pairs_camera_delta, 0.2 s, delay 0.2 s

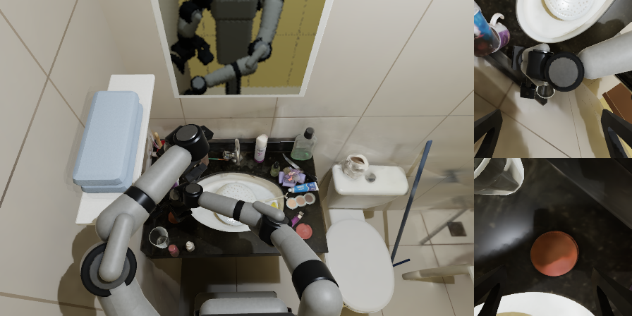R -240 210 1182, -24 62 75, -61 -70 38, 75. L -151 35 880, 1 49 87, 74 58 -33, 89. Camera 1196, 1 -49 -87

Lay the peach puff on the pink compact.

R: position x=-1 y=-3 z=+0 rotation rx=-0.7 ry=+0.7 rz=+1.2 grip=+1 | L: position x=-2 y=+1 z=+1
